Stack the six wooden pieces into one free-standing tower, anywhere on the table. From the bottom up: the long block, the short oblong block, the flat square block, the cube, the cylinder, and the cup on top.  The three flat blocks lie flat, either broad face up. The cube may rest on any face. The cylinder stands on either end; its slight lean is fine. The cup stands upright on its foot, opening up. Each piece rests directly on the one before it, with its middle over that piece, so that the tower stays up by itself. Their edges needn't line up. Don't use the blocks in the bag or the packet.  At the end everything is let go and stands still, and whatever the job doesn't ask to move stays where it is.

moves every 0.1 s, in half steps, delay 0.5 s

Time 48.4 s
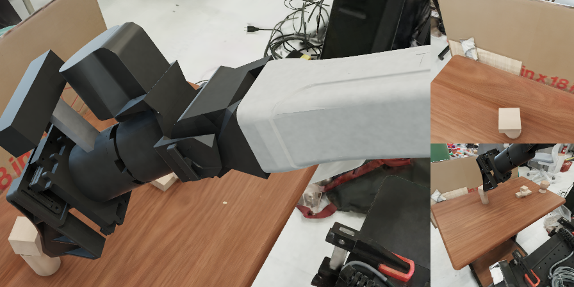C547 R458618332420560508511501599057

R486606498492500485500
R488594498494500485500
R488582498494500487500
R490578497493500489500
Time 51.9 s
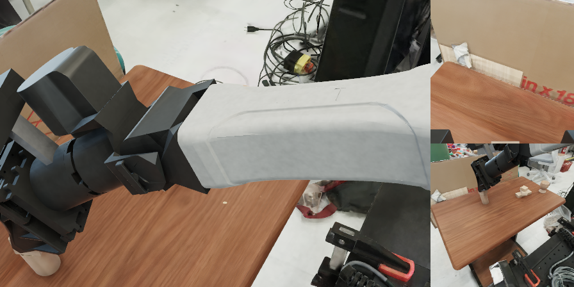C547 R447625334419559508510500600034

R504502501500502500494
R504502501500502498494
R502460500501502504494
R498414502504500513504
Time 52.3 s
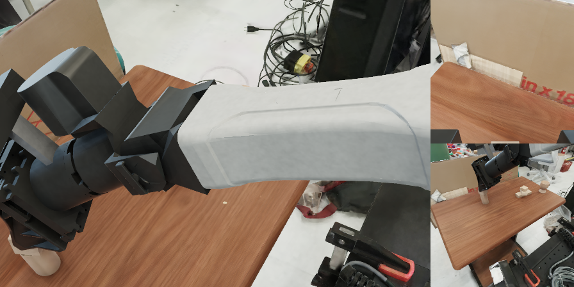C547 R447625335419559508510500600027

R498384502506500517500
R494352503509502523500
R504360517509506523500
R516386528508512519500
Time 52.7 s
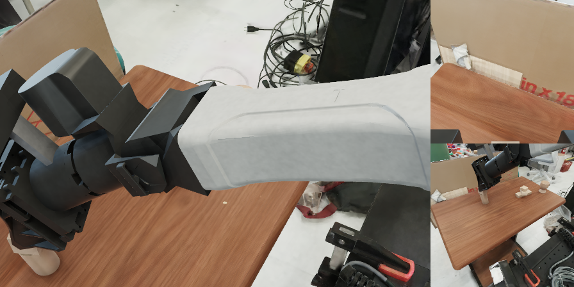C547 R447625335419558508510500600027

R539426543504518513500
R555458560501526506500
R560468568501530504500
R561460575503532506500
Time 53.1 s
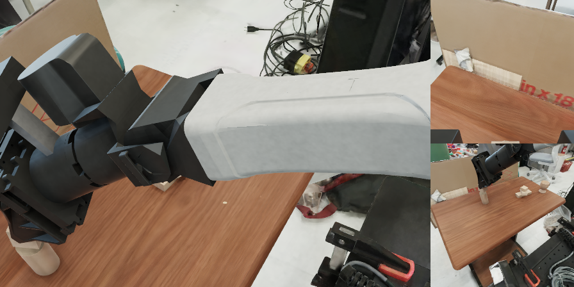C547 R448619334418557508510500600027

R559450572503532506500
R559444570503532508500
R559442572505532509500
R561448573507532511500
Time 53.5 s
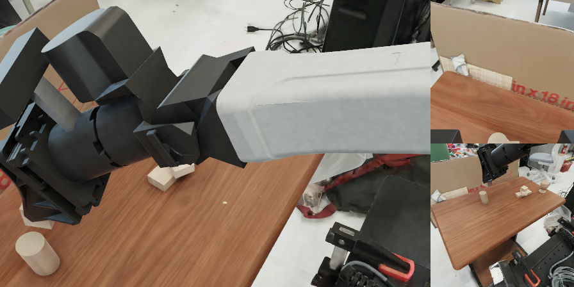C547 R454616338418556514517500599027

R561454573507532511500
R563456573507534509500
R563458573507534509500
R561454573509534511500
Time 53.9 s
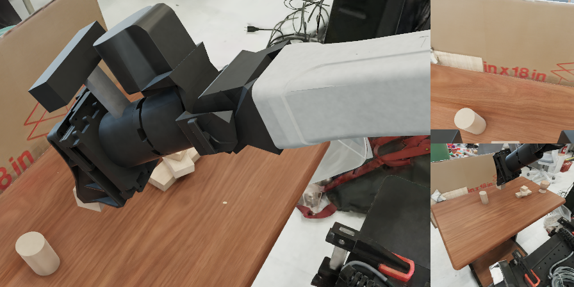C547 R465620347424560525532501595027

R539448554509524511500
R534446549509520511500
R530444546508518513500
R532446547508518513500
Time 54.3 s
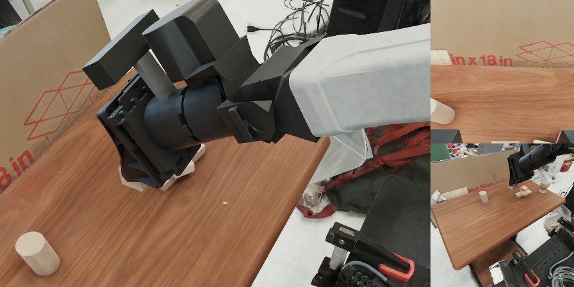C547 R476623357430561536547501588027

R527446542509516511500
R521446539509516511500
R514444532509512511500
R508442529511510511500
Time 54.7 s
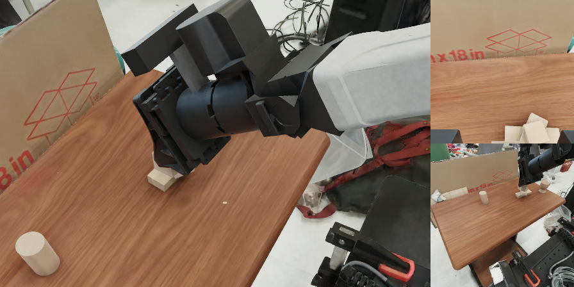C547 R484625363435562545557500582027

R505446525509508511500
R501450522509506509500
R500456518507504509500
R498460518507504507500
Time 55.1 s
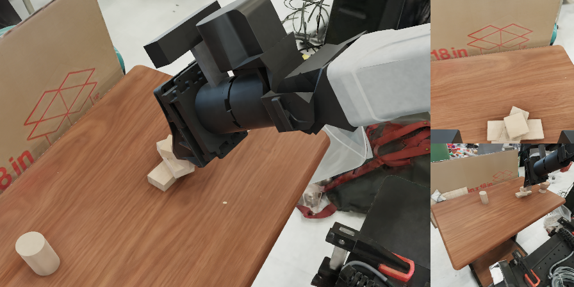C547 R489627367439562549563501578027

R498466518507504507500
R498466518507504507500
R498466516507502507500
R498466516505502507500
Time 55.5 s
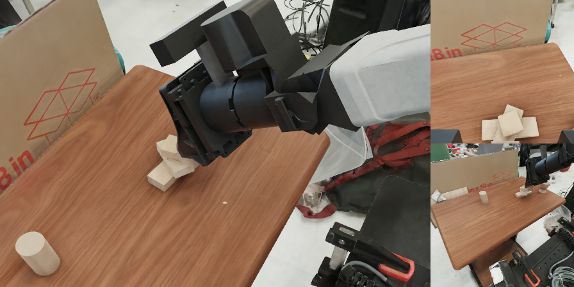C547 R491627369440562551565500576027

R498466516505502507500
R498464516505502507500
R498464516505502507500
R496466516505502507500
R494466511505502507500
R491466509505500507500
R491468507505500507500
R491472507505500507500
R491480505
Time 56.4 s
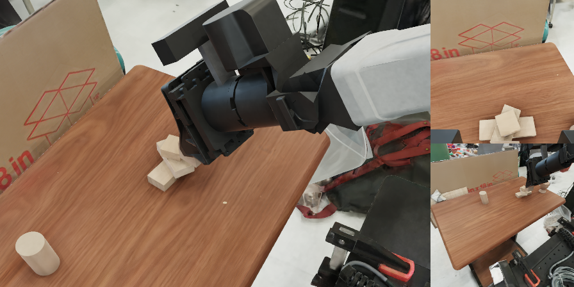C547 R492627369441562551566500575027

R496490503
R496496501
R498498502
hold
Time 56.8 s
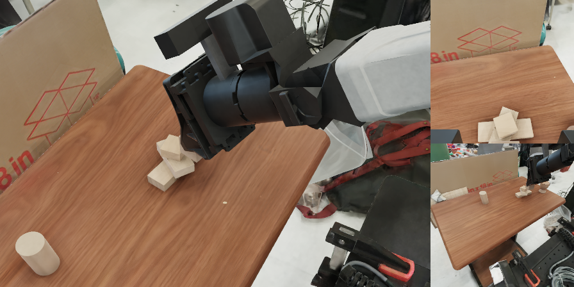C547 R491625370440561552566500575027

hold
hold
hold
R489494511
R477486519504500503500
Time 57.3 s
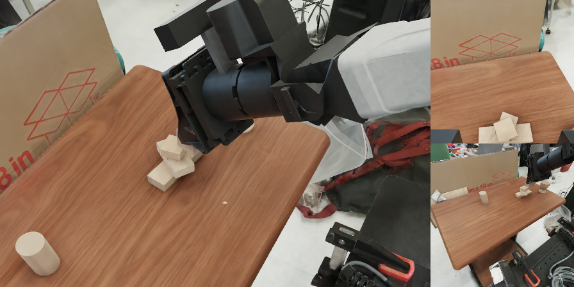C547 R491623371439559553566501575027

R468496532
R468528530
R481558520493500491500
R495584507488500486500
R499590504488500486500
R502586502489500489500
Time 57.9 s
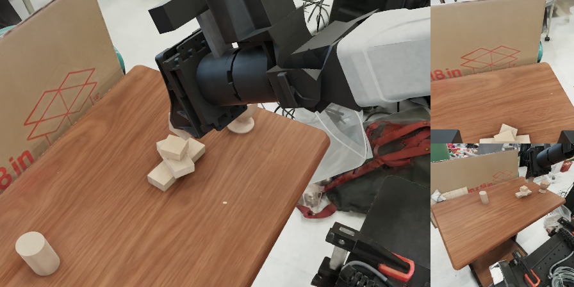C547 R488616373437554555566500575027

R504586499489500489500
R506578497489500489500
R507578495491500489500
R507578495491500491500
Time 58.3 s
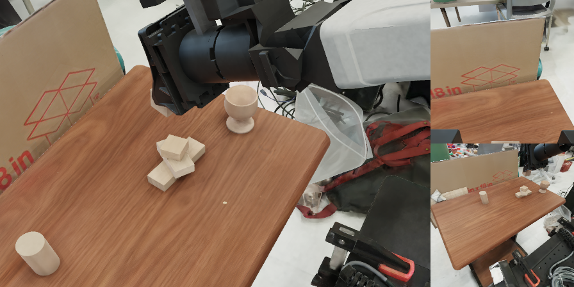C547 R483614378436552556566500575027

R509580493491500489500
R513588490490500487500
R516596486488500486500
R518598486488500486500
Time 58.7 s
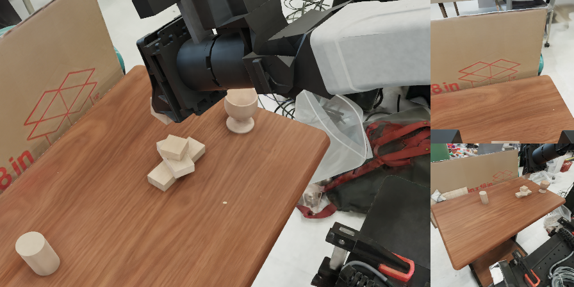C547 R483617378436553556566500575027

R518598484486500484500
R520600483486500484500
R520598483486500484500
R520596483486500484500
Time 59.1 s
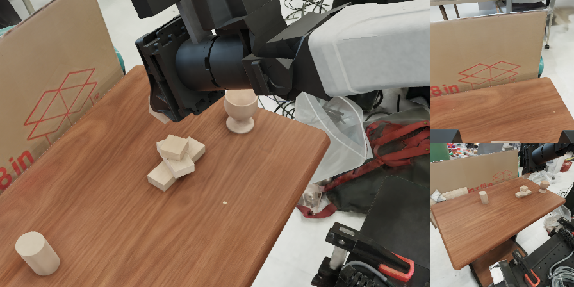C547 R482617379436552556566500575027

R520596483486500484500
R520596483486500484500
R520584483488500486500
R514554488491500491500
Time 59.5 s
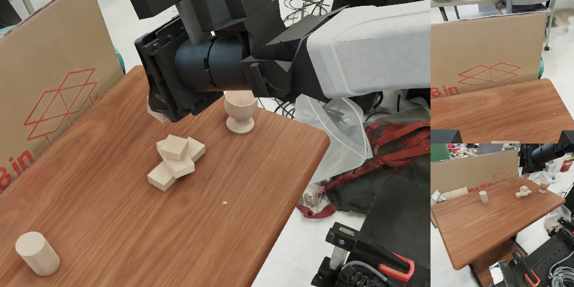C547 R482617379435551557566500575027

R504516497
hold
hold
hold
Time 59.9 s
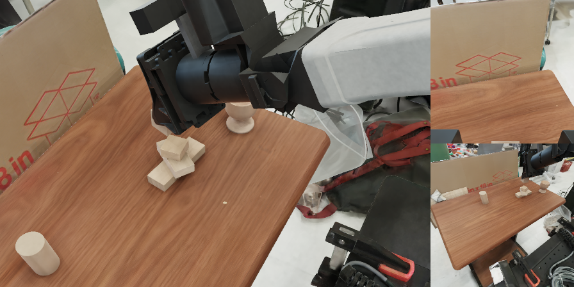C547 R483625378438556555566500575027

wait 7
R500496502500500500531
R500496502500500500531
R498494502502500500522
R496492503
R496492503
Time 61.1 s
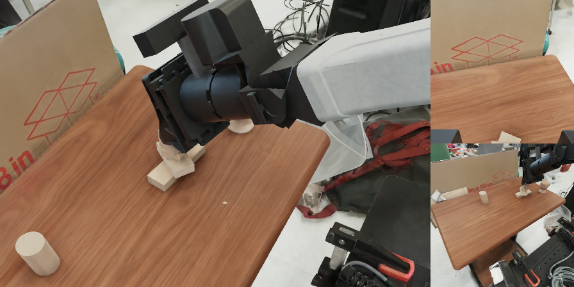C547 R484630377439559553566501575027

R496492501
R496492501
R496492501
R503456494505500507500
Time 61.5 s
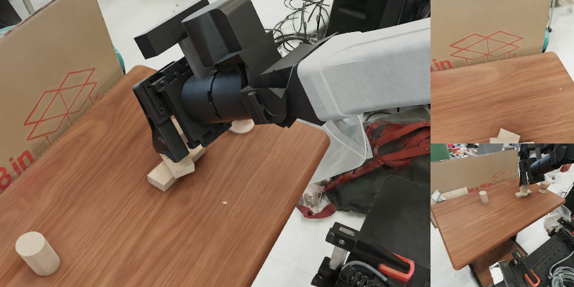C547 R485630376440560553566501575059

R510416489511500511500
R530420470509500509500
R549428452507500507500
R530450439504496501500
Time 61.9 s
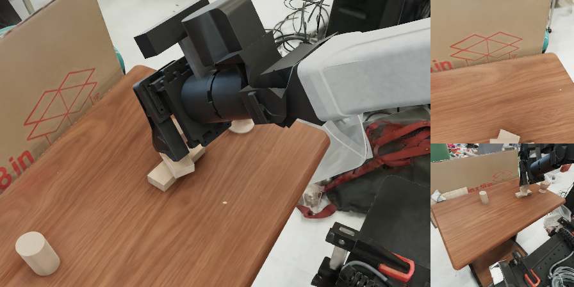C547 R485630377440560553566501575058

R509476429501492496500
R482500423499488490500
R463512410500484488500
R454514409500482488500
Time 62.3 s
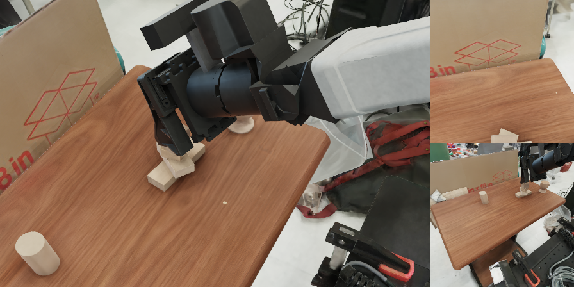C547 R487624375438556555566501575058

R472510436501486490500
R471514446502488488500
R465518447504488486500
R450522437504484484500
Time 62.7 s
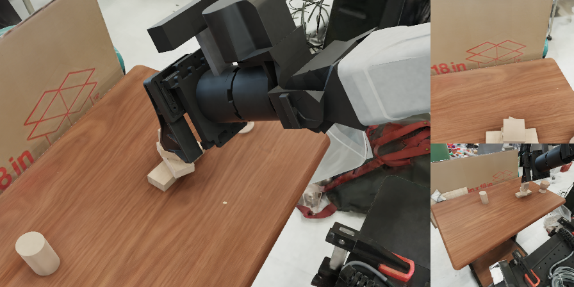C547 R487621367437557553564500577058

R455520446504486488500
R453516447504484488500
R452510449506484489500
R446506449508484489500
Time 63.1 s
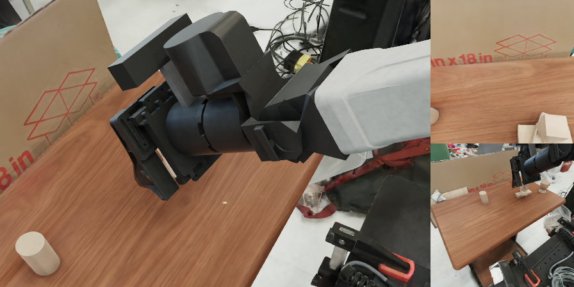C547 R481623356435560548558498581058

R456504452505486491500
R461506457505488493500
R470508468505490493500
R471510472505490493500
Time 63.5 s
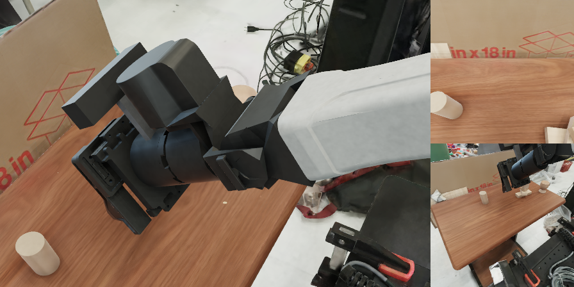C547 R473625347435563543551495586058

R476510471503490492500
R479508473503492492500
R481508475503492492500
R483506478505492495500
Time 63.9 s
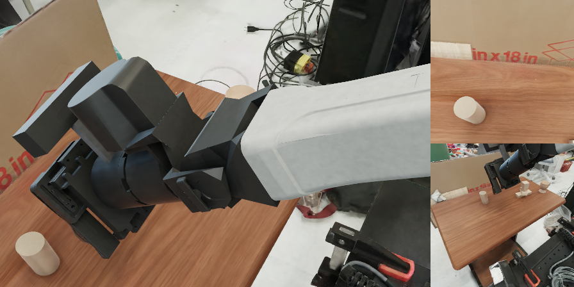C547 R466625340434564539545492589058

R485508478505492495500
R485510478503492494500
R485510478503494494500
R490508483503494494500
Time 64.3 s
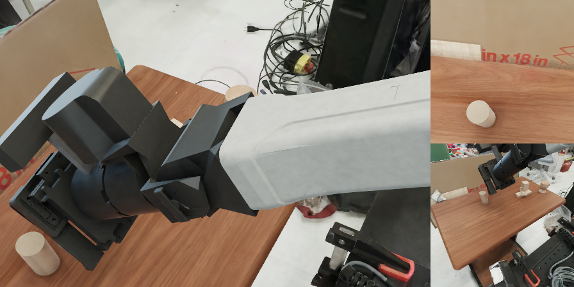C547 R462625337434565537542491590058

R494510485503496494500
R498508488503496494500
R497508490503496494500
R499510490503496494500
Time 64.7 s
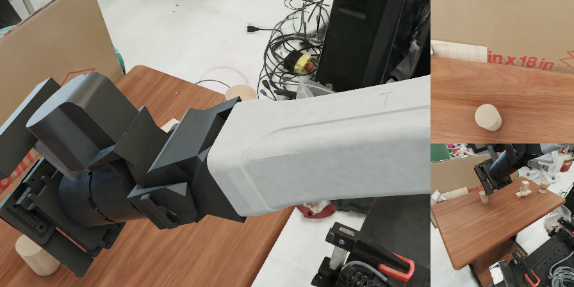C547 R460625335433565537540490591058

R497508490503496496500
R497508490
R499506494
R500504498
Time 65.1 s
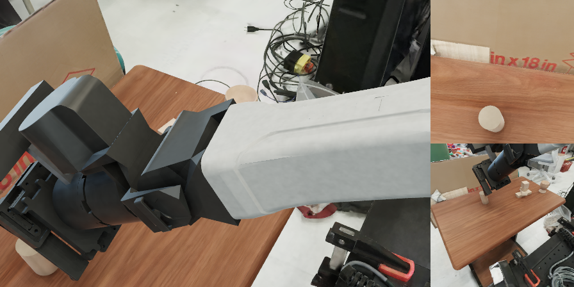C547 R459625335434565536540490591058

hold
hold
hold
R492498501502500500500
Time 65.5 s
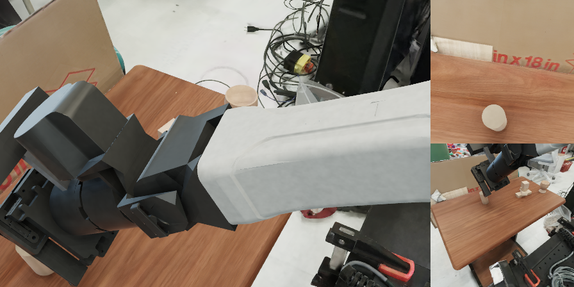C547 R458626333434566536538489592058

R483498504
R465504507508500501500
R450510510510500501500
R450522510508500499500
R457532508506500499500
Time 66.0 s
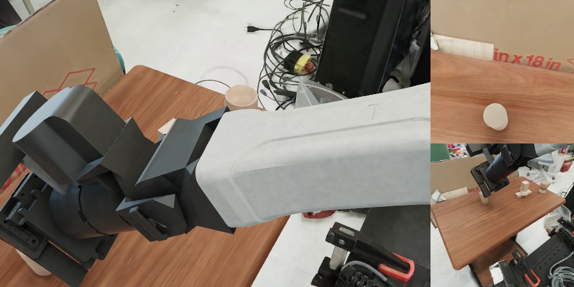C547 R458627333434566536538488592058

R471532508
R483530508500500498500
R493524505
R496516501500500498500
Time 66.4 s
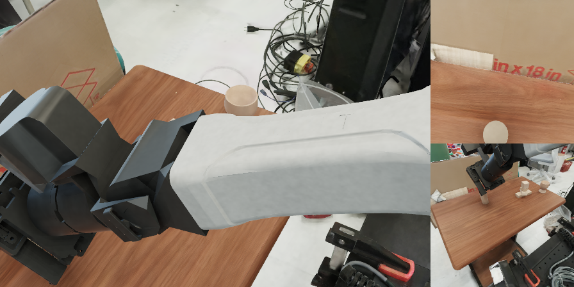C547 R452627335434564538538485591058

R500512502
R500510502500500498500
R500508500
R500506500
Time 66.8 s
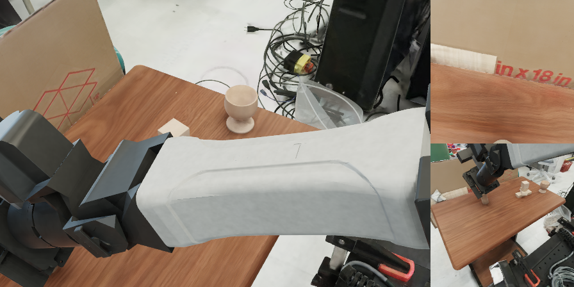C547 R447633336434565539538483591058

R500504500500500500494
R500504500500500500494
R500504500500500500488
R500504500500500500488
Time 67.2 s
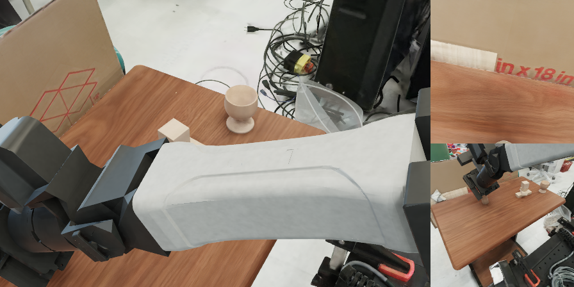C547 R447635336435565539538483591058

R500504500500500500488
R500504500498500500488
R500504500498500500488
R500502500500500500488
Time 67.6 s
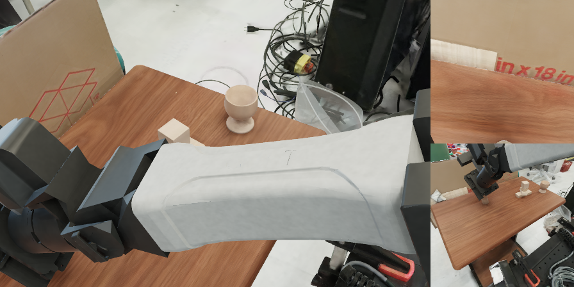C547 R447635336435565539537483591047

R500502500500500500494
R500502500498500500488
R500502498500500500494
R500502500500500500494
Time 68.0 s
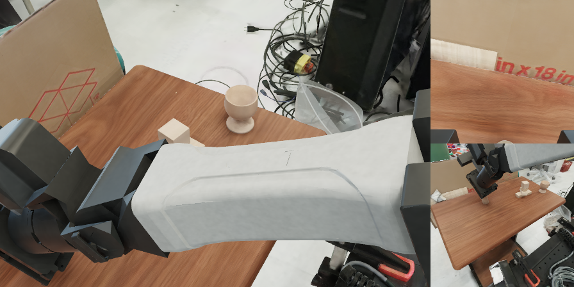C547 R447635336435565539537483591029

R496456501501500506494
R489408505504500515504
R489374507507500521500
R489340507509502525500
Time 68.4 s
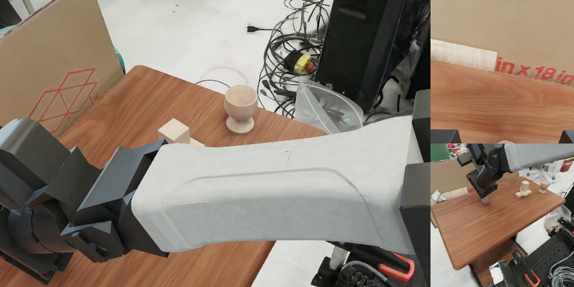C547 R447635336435565539537483591028

R489344507509502523500
R515354524507510521500
R539376541504518517500
R542404536503516510500
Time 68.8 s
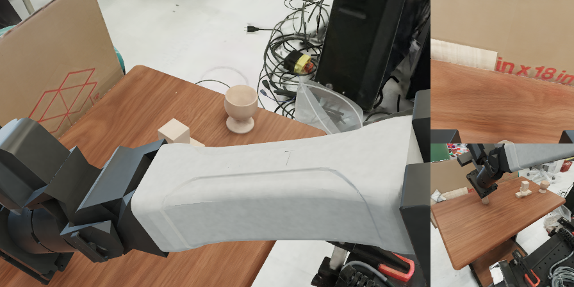C547 R447635336435566539537483591028

R560424548499522506500
R575438558498526502500
R588442564496530499500
R570438554498526502500
